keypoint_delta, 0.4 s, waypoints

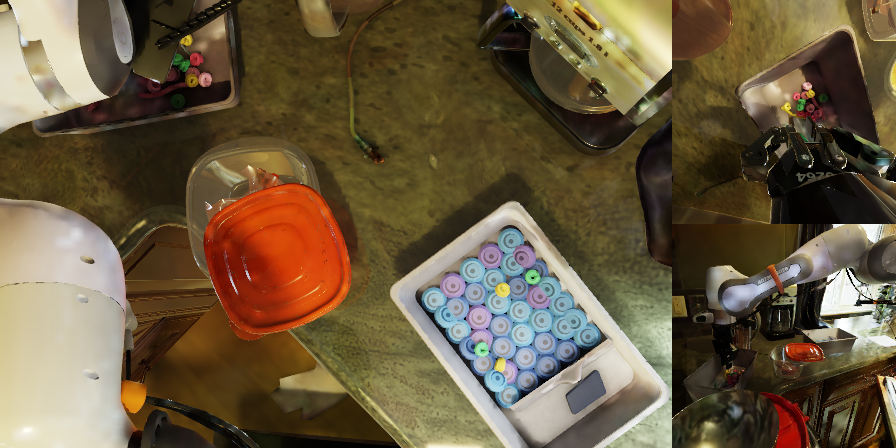R -370 935 278, -1 100 1, -36 1 -93, 29. Camera 999, -15 99 5, 99 16 0

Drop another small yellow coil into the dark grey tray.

R551426460503500500499499492
